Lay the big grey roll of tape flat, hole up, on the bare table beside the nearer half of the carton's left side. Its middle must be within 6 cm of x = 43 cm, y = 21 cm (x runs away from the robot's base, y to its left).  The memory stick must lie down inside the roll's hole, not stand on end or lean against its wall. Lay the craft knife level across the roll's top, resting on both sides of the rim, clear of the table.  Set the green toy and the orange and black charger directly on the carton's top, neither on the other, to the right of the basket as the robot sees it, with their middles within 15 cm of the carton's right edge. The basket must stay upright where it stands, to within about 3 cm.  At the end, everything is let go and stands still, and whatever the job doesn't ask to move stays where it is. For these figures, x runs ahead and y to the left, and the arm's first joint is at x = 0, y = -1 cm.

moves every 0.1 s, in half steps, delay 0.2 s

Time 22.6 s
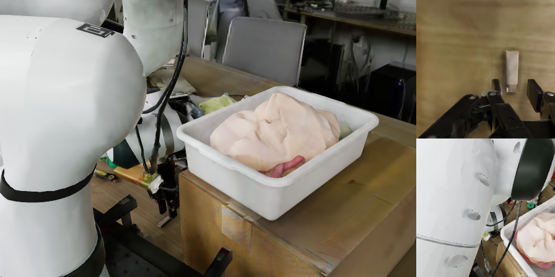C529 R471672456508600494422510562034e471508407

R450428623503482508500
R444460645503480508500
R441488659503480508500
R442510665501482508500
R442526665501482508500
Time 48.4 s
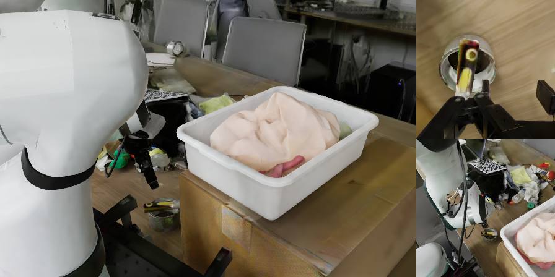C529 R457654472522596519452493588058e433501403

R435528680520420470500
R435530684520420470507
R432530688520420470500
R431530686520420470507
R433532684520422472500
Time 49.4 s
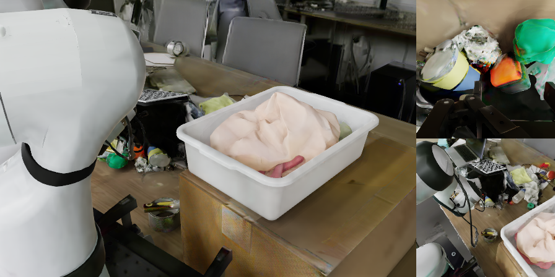C529 R438662522516583553406498533071e428532408

R494506525499494494500
R494500519499494494500
R497500514498494494500
R501502510498496494500
R502504506
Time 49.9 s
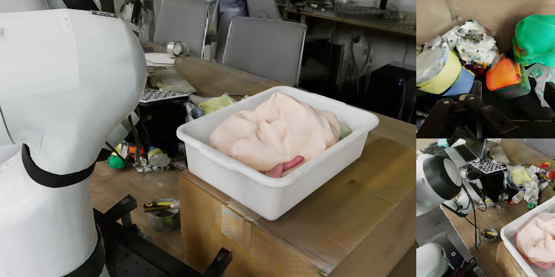C529 R437663525516583554405499531071e431538409

R502504502
R500504498
R500504498
hold
hold
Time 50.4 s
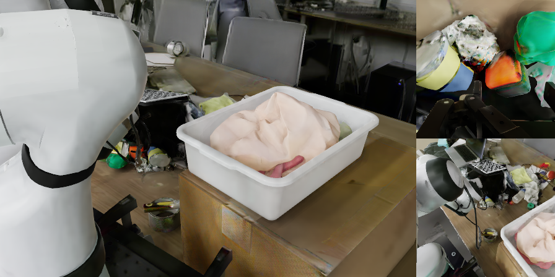C529 R437664525517583553405500530071e432539409

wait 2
R503510510500496500500
R506520522500490500500
R508534527500490502500
R511544533502494502500
R508536525
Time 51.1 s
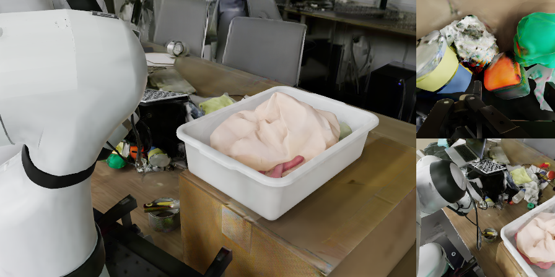C529 R438666527515583553404501527071e434542409

R500526518
R491516511
R491508507
R492502505
R496502502
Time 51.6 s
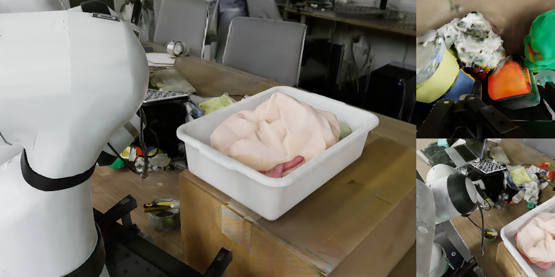C529 R439670530514583554403500526071e439548409

R498502500
hold
hold
hold
R500500500500500500460
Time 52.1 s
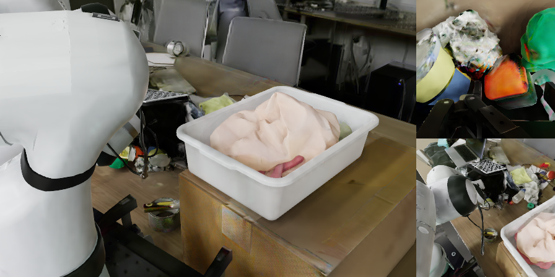C529 R438670530514583554403500526071e439548409

R500498500500500500460
R500498500500500500460
R500500500500500500460
R500500500500500500460
R500500500500500500460
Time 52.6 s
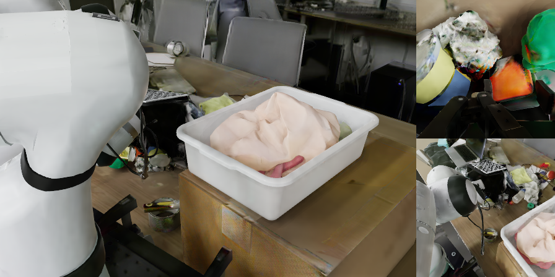C529 R438670530514583554403500525051e439549409

R500500500500500500460
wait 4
R497484492
R497468484
R494450476
R493434468
R497416460
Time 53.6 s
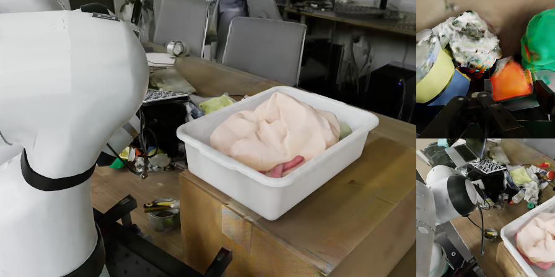C529 R438669530514583555403500525051e438546409

R502404456
R512378447
R521356438498506502490
R523362438498506502490
R521374440498506504490
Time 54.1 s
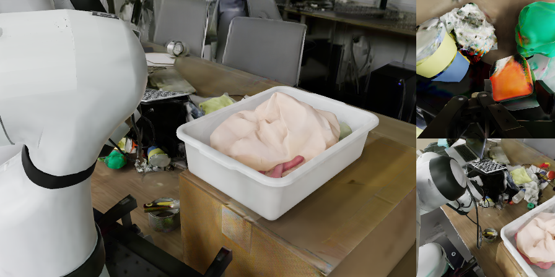C529 R437657526514582555403501523051e432533409

R516408449498506504490
R512440455498506504490
R507466461498504504490
R501480468
R500486472
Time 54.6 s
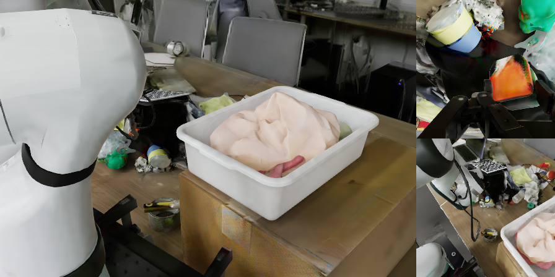C529 R439643522516583554403502525051e429518407

R498484476
R500484480
R503488484
R503494488
R503500494
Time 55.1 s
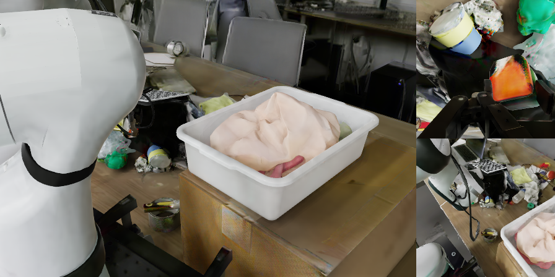C529 R439641520514583554403501525051e429515407

R502504498
R500506502
R500504504
R498504504
R498504504
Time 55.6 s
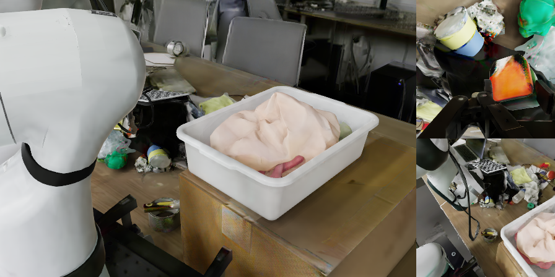C529 R439641518515583553403500526051e428513406

R499504506
R499504506
R501504506
R501504506
R501504506
R501504506
R501504506
R500504504
R500502504
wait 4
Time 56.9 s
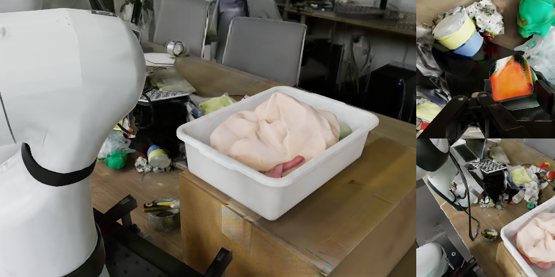C529 R439641519515583554403501525051e430512406

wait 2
R515478485498500502490
R530458469496502502490
R555418443490502505490
R573382416484502505490
R583352393480502506490
R584338375478500506490
R578334359474500506490
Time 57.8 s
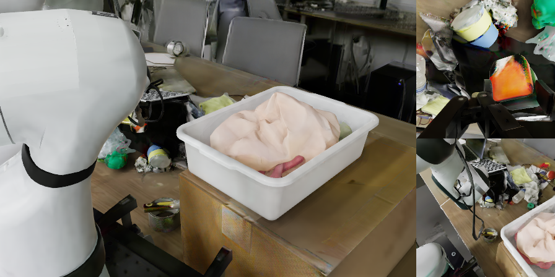C529 R451631515514584552404499528051e437502403

R570338352472498506490
R566340348472496504490
R566342348474494504490
R568344348474494502490
R568350348474494502490
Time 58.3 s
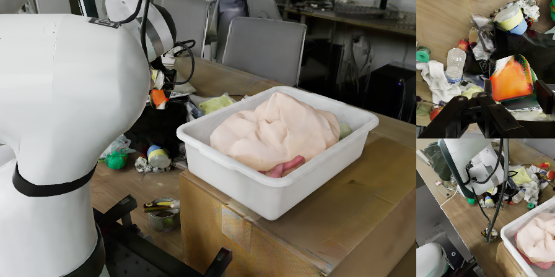C529 R470603500512590543405497532051e458474388

R569356348474494502490
R569364348474494502490
R573374345474494502490
R577382347476492504490
R582394349476492504490
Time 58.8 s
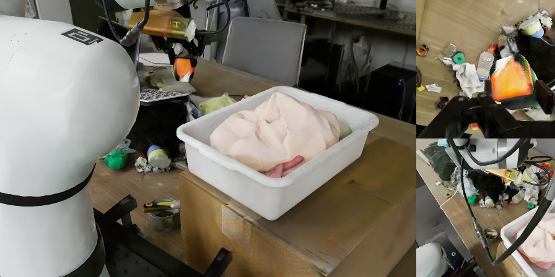C529 R491574478510595531407498536051e465456360

R586404350478494506490
R594418354488480505490
R596428357499466506490
R600444357508454505490
R601454359512448505490
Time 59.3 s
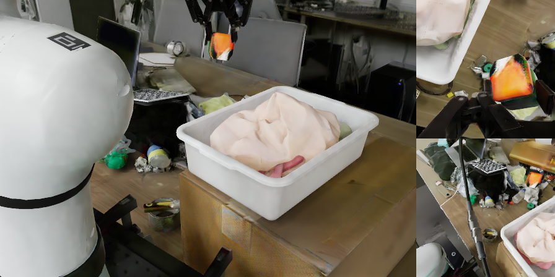C529 R513557459508597525405500532051e461450343

R599468365516444505490
R598476371519442506490
R598486381521442506490
R601492389521440506490
R606494401523440506490
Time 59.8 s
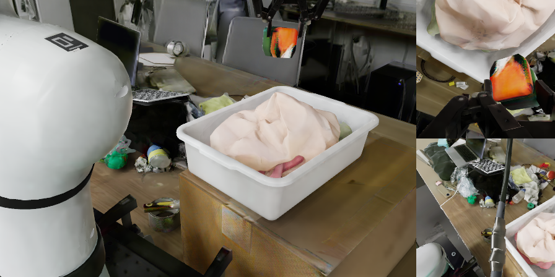C529 R541551433499594535400497504051e462450333

R613496412523440506490
R622500420523440506490
R628502425522440504490
R632520429522438504490
R635536432522438504490
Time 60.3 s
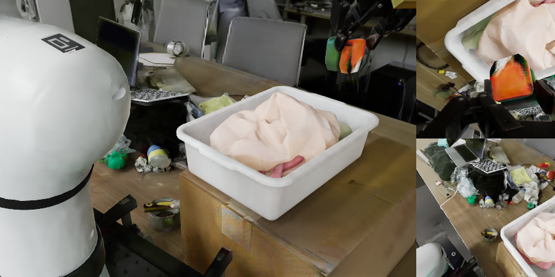C529 R568549407483588545405497470051e475453338

R615586454518450504490
R592630474514460505490e647592582
R545666508510472505490e618584566
R507682534508480505490
R480676550510486503490
